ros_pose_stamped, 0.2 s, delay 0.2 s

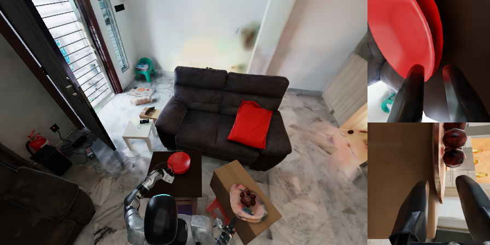R 65 -376 730, 68 -73 -11, 6 -8 99, 28. L 379 19 824, 52 -45 -72, -55 47 -69, 20. Camera -117 -65 1808, 70 -4 -71, -8 -100 -2
right_pose: {position: {x: 0.0648, y: -0.3759, z: 0.7303}, orientation: {x: 0.694, y: 0.268, z: 0.247, w: 0.621}}
right_gripper: {position: 0.0280}
left_pose: {position: {x: 0.3787, y: 0.0191, z: 0.8242}, orientation: {x: -0.389, y: 0.843, z: -0.338, w: 0.154}}
left_gripper: {position: 0.0201}

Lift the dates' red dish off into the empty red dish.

right_pose: {position: {x: 0.0550, y: -0.3555, z: 0.7296}, orientation: {x: 0.691, y: 0.283, z: 0.265, w: 0.611}}
right_gripper: {position: 0.0288}
left_pose: {position: {x: 0.3684, y: 0.0242, z: 0.8461}, orientation: {x: -0.389, y: 0.838, z: -0.350, w: 0.153}}
left_gripper: {position: 0.0205}
